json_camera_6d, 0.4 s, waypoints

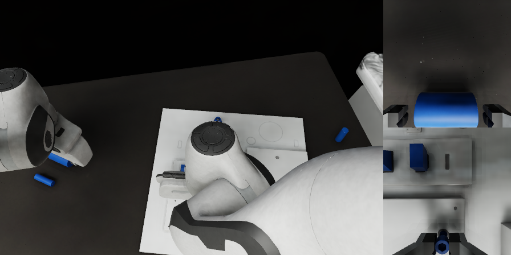R 31 164 760, 0 53 85, 100 8 -4, 12. L -325 64 826, 0 53 85, 91 35 -22, 75. Camera 765, 0 -53 -85
{"right": {"position": [0.031, 0.164, 0.760], "rotation": [0.086, -0.846, 0.527, 0.996, 0.076, -0.042], "gripper": 0.012}, "left": {"position": [-0.325, 0.064, 0.826], "rotation": [0.417, -0.770, 0.482, 0.909, 0.355, -0.220], "gripper": 0.075}}

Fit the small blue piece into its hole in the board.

{"right": {"position": [0.031, 0.164, 0.760], "rotation": [0.086, -0.847, 0.525, 0.996, 0.071, -0.049], "gripper": 0.027}, "left": {"position": [-0.325, 0.065, 0.825], "rotation": [0.417, -0.768, 0.485, 0.909, 0.353, -0.222], "gripper": 0.033}}
